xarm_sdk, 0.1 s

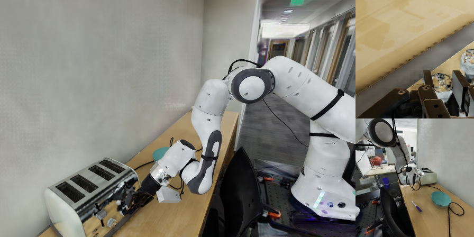R 666 277 59, 54 47 -70, 22 72 66, 26. Camera 317 685 621, 32 -88 -34, -94 -34 0
arm.set_servo_cartesian([666.4, 276.5, 59.4, 136.9, 16.4, 148.0])
arm.set_gripper_position(254)

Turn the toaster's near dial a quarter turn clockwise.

arm.set_servo_cartesian([663.1, 278.4, 59.7, 131.3, 13.0, 147.6])
arm.set_gripper_position(0)
